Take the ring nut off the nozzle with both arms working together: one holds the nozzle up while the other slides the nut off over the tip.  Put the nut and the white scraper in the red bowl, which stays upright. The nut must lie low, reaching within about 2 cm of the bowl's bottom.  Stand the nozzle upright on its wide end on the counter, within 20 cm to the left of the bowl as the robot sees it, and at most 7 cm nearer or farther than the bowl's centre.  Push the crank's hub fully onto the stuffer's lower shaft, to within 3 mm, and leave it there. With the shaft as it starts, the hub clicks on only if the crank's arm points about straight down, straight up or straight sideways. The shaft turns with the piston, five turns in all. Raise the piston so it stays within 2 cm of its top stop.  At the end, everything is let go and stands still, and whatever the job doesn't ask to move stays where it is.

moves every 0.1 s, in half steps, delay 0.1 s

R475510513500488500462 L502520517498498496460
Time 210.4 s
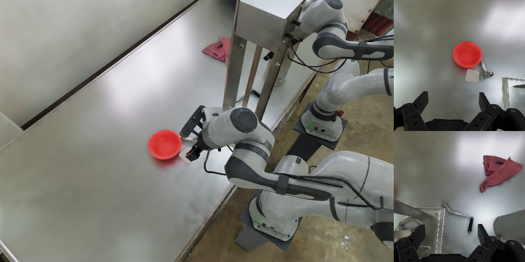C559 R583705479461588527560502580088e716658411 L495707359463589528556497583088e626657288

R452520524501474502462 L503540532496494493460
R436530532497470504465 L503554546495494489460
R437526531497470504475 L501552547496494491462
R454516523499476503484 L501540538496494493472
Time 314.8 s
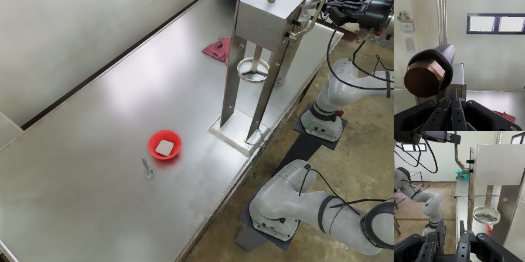C559 R621645454439528426423500564030e735675427 L587607420424518562563500578000e623660279

L455494442
L457498446
L457510446e499534462
L458522447e501540462
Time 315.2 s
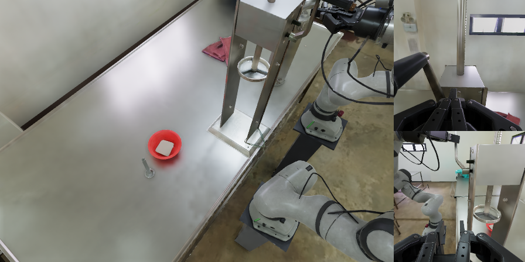C559 R621645454439528426423500564030e735675427 L579606410424518562563500578000e621664272

L460526451
L466536454
L466544459
L469544460
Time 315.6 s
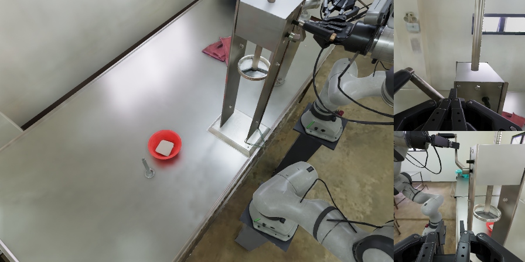C559 R621645454439528426423500564030e735675427 L572611401423518562563500578000e620671265

L474550466
L478558473
L479558477
L489564483
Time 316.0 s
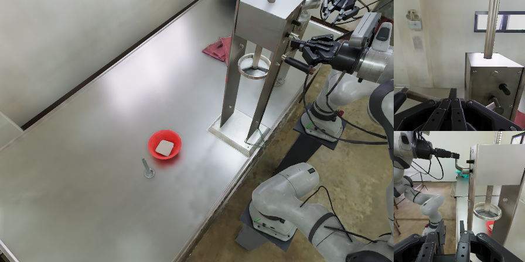C559 R621645454439528426423500564030e735675427 L567621394423518561562500578000e618679257

L495566489
L495564494
L503566501
L509568509
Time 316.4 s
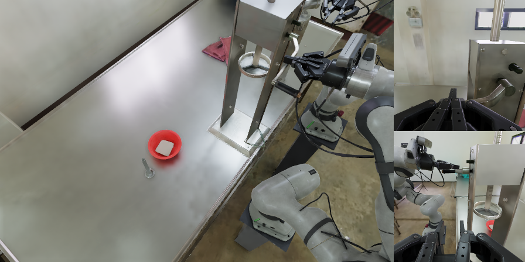C559 R621645454439528426423500564030e735675427 L565633392423517561562500578000e616687252

L511566512e480516483
L517560521e480504488
L525558528
L526556529
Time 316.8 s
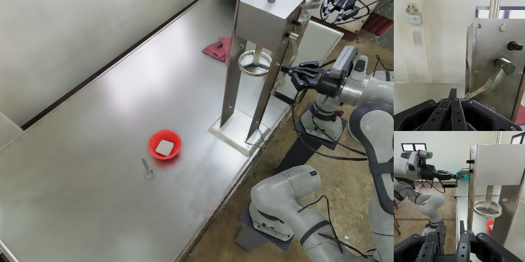C559 R621645454439528426423500564030e735675427 L568645395423517561562500578000e614690250

L530548537
L534544546e508472516
L534540546e505466515
L538528548
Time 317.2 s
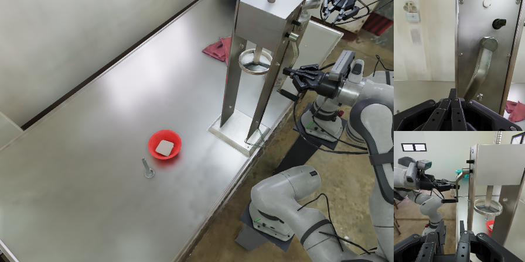C559 R621645454439528426423500564030e735675427 L573654402422517561562500579000e616687252

L543518550
L544516552
L544504556
L548494559
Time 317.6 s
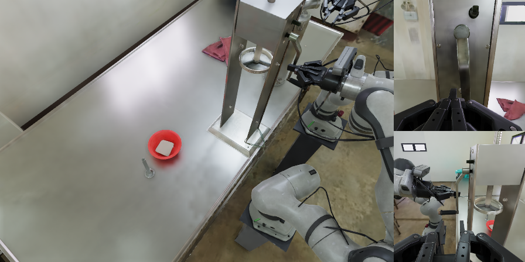C559 R621645454439528426423500564030e735675427 L580657411422517560561501579000e620681258

L546492555
L546482555
L545472554
L543468550
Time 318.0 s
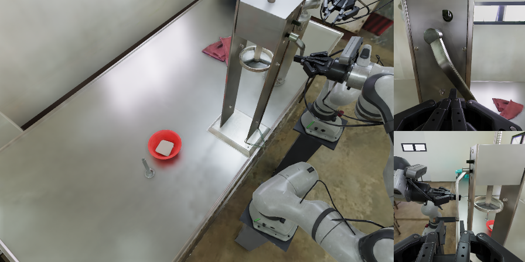C559 R621645454439528426423500564030e735675427 L588655421422518560561501579000e625674266

L541452551
L543434550
L539412546
L531404538
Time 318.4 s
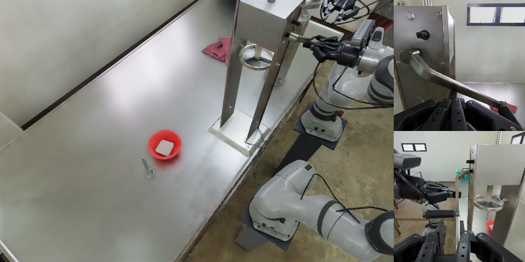C559 R621645454439528426423500564030e735675427 L595645430423518561562500579000e629668276

L516402519e512480541
L507398505e505482533
L492396488
L482400478
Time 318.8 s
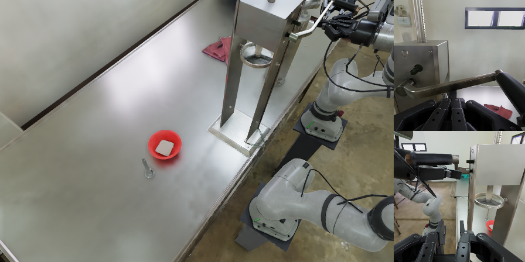C559 R621645454439528426423500564030e735675427 L598627433423519561562500578000e630663283

L467410461
L459416449
L454438445
L453456443
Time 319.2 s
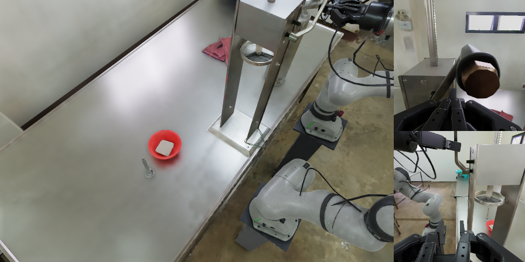C559 R621645454439528426423500564030e735675427 L592611425424519562563500578000e626660282

L462472452
L460482446
L455490442
L457494446e498528465
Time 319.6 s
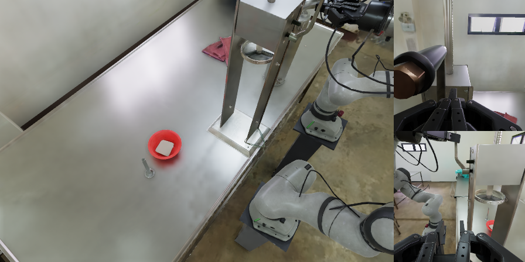C559 R621645454439528426423500564030e735675427 L584606416424518562563500578000e623661277

L457508446e499534462
L455518446
L460522451
L465532453
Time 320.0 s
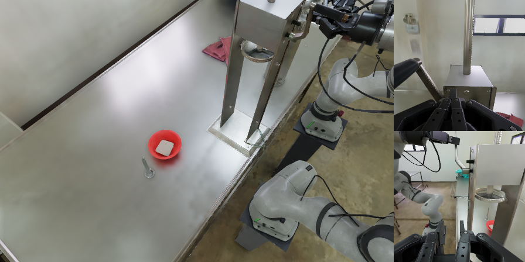C559 R621645454439528426423500564030e735675427 L576607406423517561562500578000e622667269

L464540455
L468542458
L473550464
L477558471
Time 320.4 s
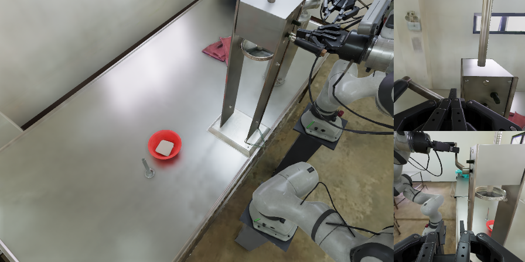C559 R621645454439528426423500564030e735675427 L570614397423518562563500578000e619675261

L478556475
L486562480
L491566487
L493564490
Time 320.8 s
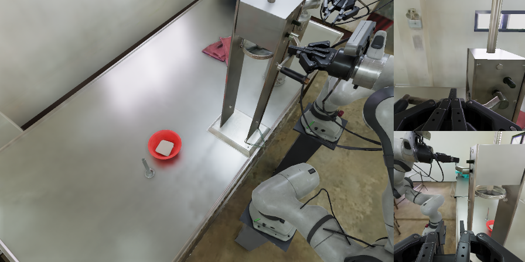C559 R621645454439528426423500564030e735675427 L566625393423518561562500578000e618683255

L502564499
L506568508
L508566512
L515562517e481510485
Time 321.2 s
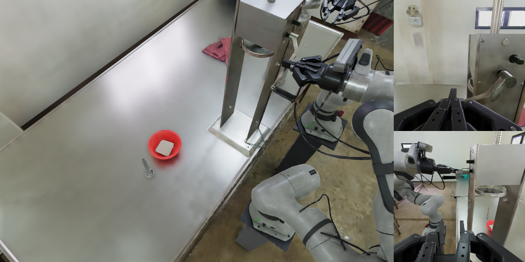C559 R621645454439528426423500564030e735675427 L566638393423517561562500578000e616689252

L523560524e479496488
L524558526
L529550535
L532542542
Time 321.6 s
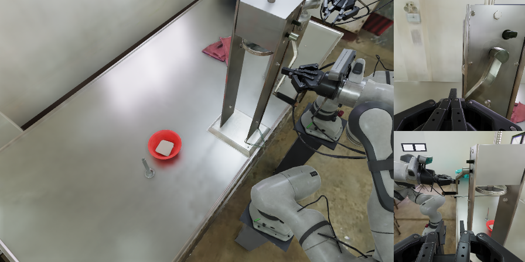C559 R621645454439528426423500564030e735675427 L570649397423517561562500578000e614689250

L541548555e515466521
L527530536e505472513
L521516523
L522510521
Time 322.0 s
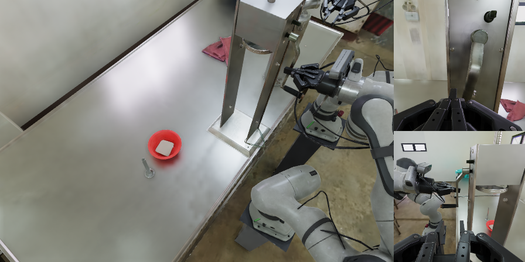C559 R621645454439528426423500564030e735675427 L575656405422518561562500579000e616685253

L518506504
L510498484
L513494469
L515498468e466508477
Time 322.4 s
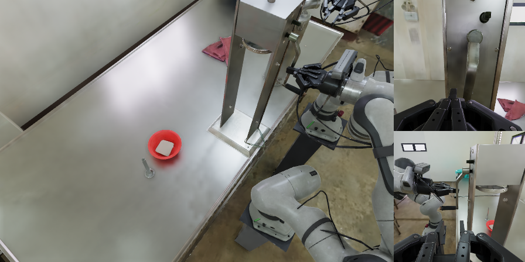C559 R621645454439528426423500564030e735675427 L578655404423517561562500578000e615685253

L516502478e472498485
L511498486
L510498488
L508498489
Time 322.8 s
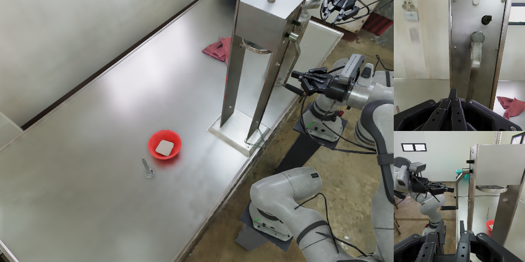C559 R621645454439528426423500564030e735675427 L580655400423518562563500578000e610687249

L509500487
L511500486e477496489
L509500487e473490491
L505502493
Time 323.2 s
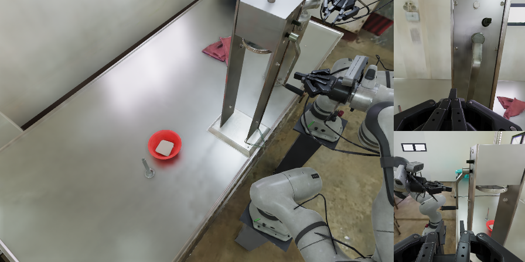C559 R621645454439528426423500564030e735675427 L582655397423518561562500578000e608687248

hold
hold
hold
hold
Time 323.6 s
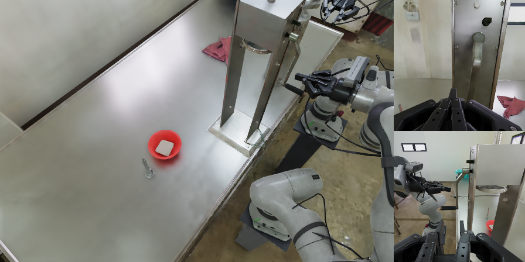C559 R621645454439528426423500564030e735675427 L583655397423518561562500578000e606686248

hold
L512496489500500500540
L526492480500500500540
L523496479500500500540
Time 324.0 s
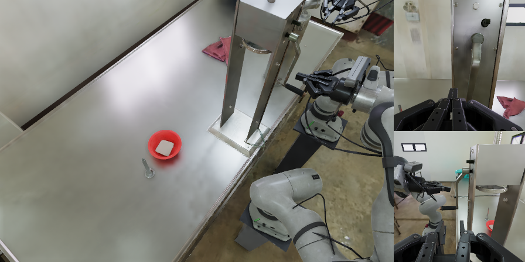C559 R621645454439528426423500564030e735675427 L584654396423517561562500578007e606686248

L518500482500500500538
L515502486499500498530e479492495
L519498484499500498521e478488496
L517498485499500498512
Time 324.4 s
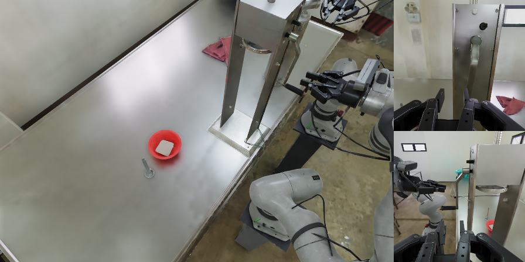C559 R621645454439528426423500564030e735675427 L588653393423517561562500578041e604687247

L511498490
L509498491
L511498490e486490498
L512500489e483488497
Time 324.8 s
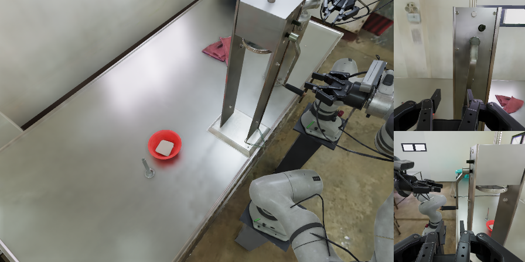C559 R621645454439528426423500564030e735675427 L591653391423517561562500578049e602686246

L512502492
L504502496
hold
hold
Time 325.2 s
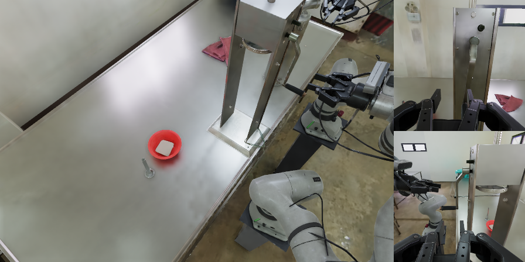C559 R621645454439528426423500564030e735675427 L592653389423518561562500578049e600685246

hold
hold
hold
hold
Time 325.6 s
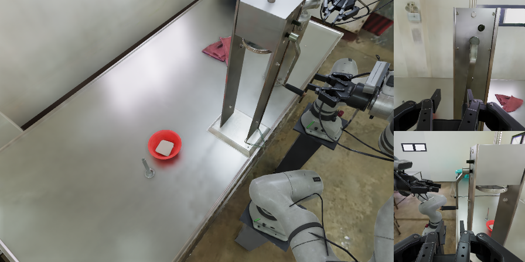C559 R621645454439528426423500564030e735675427 L592653389423518561562500578049e600685246

hold
hold
hold
hold
